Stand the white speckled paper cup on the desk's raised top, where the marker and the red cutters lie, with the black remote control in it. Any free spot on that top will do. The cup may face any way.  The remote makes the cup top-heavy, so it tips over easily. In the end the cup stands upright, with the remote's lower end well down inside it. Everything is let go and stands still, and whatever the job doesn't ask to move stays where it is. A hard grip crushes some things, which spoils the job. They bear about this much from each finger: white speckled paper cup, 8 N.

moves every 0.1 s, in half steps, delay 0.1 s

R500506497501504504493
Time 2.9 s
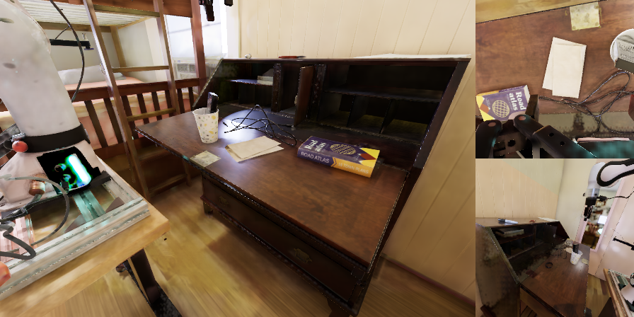C528 R487484399511597480440522577083e377413352

R499510496503508506493
R497522492506516514495
R497532489509524520500
R498542484510532527500
R500548483512538531500
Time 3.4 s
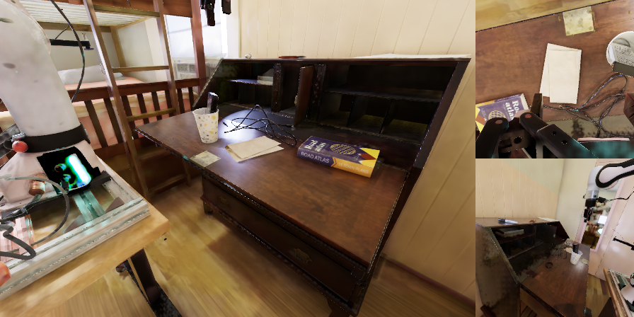C528 R486488398504598482445517582077e379413353

R503550483513540535500
R504552484513542535500
R504552487513542535500
R504552487512544537500
R504552490512544537500
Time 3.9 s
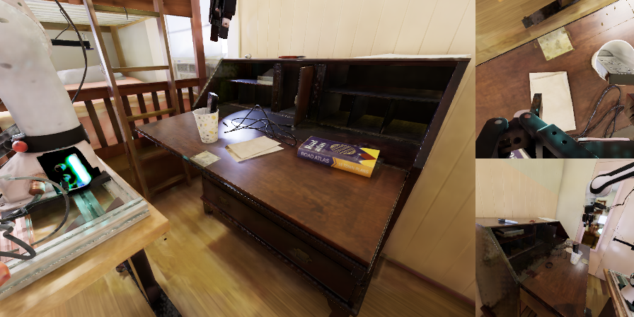C528 R485499394480598493464500593077e388412357

R504554490512542537500
R506554491513542535500
R506554491515542537500
R504554493513544538500
R504556493512544537500
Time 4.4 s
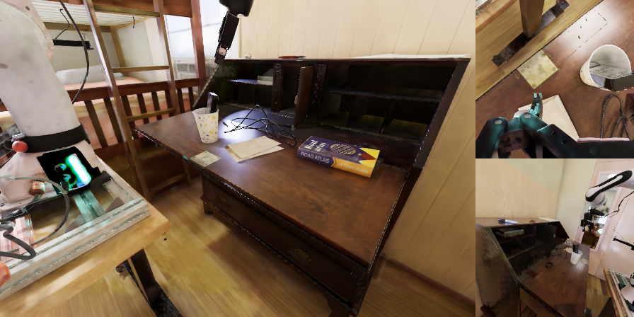C528 R484511391459591509491486599077e400414362

R506556494512542537500
R507556496512542537500
R507556499512542537500
R507556499512542537500
R506558500513542538500
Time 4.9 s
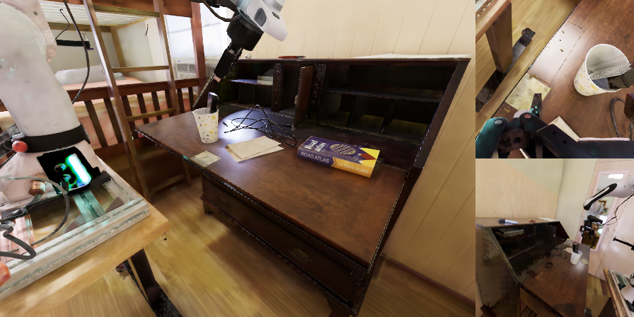C528 R483524389445579529521479596077e413418366

R506558500513542538500
R507558501513542538500
R509556503513542538500
R509556506513542538500
R507554507512542537500
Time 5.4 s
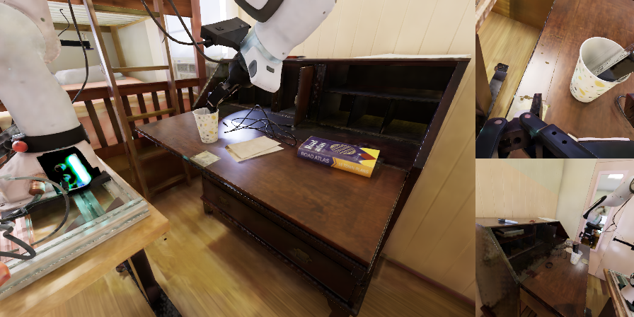C528 R481536389440562551550479584077e426425368

R507554510512542537500
R506554511513542538500
R503552514515542537500
R503550514513540535500
R502536513512530528500
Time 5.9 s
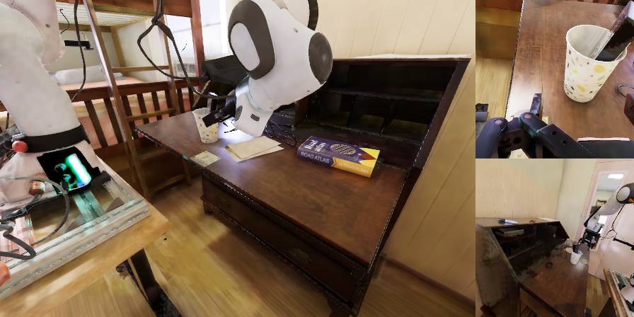C528 R481548391444545570573486567077e438433367

R500526514510526524500
R502518516509522523500
R503512517509522520500
R502510516507520518500
R502506513506516514500
